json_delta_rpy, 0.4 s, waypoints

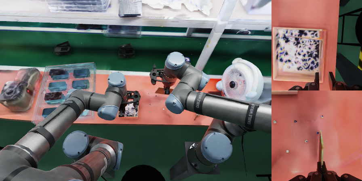R 351 -122 137, 20 -2 -98, 98 -8 20, 3. L 218 123 88, 0 0 -100, -100 -4 0, 20. Camera -196 24 954, 54 3 -84, 3 -100 -2

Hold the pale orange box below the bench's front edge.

{"right": {"position": {"x": -0.1, "y": 0.5, "z": 0.2}, "rotation": {"roll": 0.0, "pitch": -0.1, "yaw": 0.0}, "grip": 0.01}, "left": {"position": {"x": -6.1, "y": -19.6, "z": -13.2}, "rotation": {"roll": 0.0, "pitch": 0.0, "yaw": -3.6}}}
